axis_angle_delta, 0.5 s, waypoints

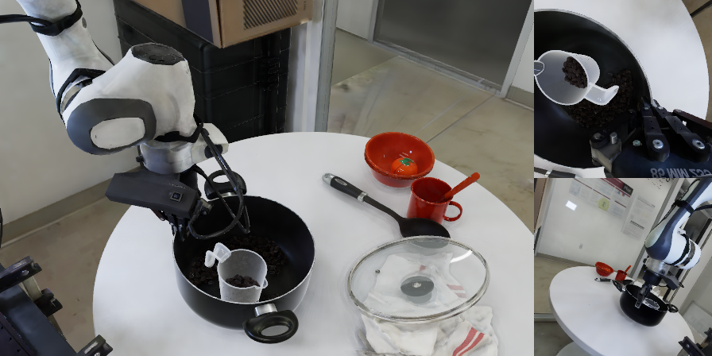R 440 15 126, -2 1 -100, -42 91 2, 4. Camera 105 -497 737, 57 52 -63, 67 -74 0

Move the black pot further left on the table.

position: 9.6 8.8 -0.5; rotation: -0.08 -0.06 -0.99 11.7; gripper: 0.0
